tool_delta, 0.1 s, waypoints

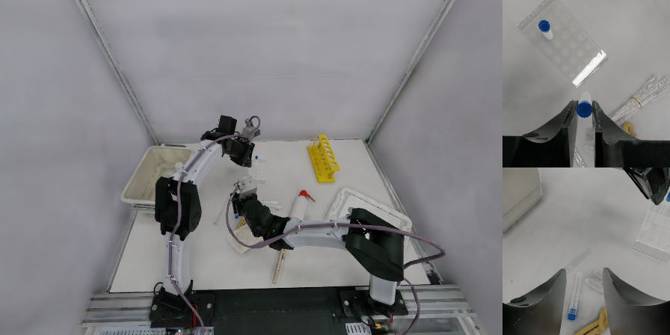R -57 652 404, -42 16 89, 91 1 42, 33. L -19 650 561, 59 71 39, 68 -17 -71, 11. Camera 802, -1 77 63, 100 2 0

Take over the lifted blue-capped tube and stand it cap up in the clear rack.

R496498501499499499501 L529475537517511511489
